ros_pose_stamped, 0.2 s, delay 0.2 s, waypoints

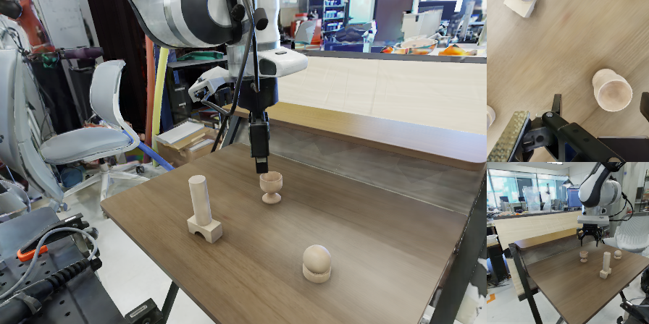R 658 -11 108, 2 0 -100, 70 72 1, 80. Camera 309 -370 355, 58 69 -44, 74 -67 -7
pose: {position: {x: 0.6585, y: -0.0108, z: 0.1084}, orientation: {x: 0.375, y: 0.927, z: 0.001, w: 0.010}}
gripper: {position: 0.0799}

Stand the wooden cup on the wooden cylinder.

pose: {position: {x: 0.6772, y: -0.0067, z: 0.1004}, orientation: {x: 0.377, y: 0.926, z: 0.001, w: 0.002}}
gripper: {position: 0.0793}
